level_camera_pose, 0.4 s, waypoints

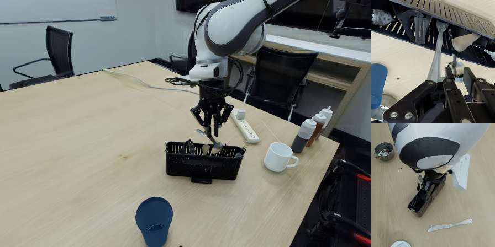R 102 356 460, 10 95 -31, 95 0 30, 20. Camera 546, 3 58 82, 100 -5 0
R526589365510595469595500530020

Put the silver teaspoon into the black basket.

R526580367510595470595500531021
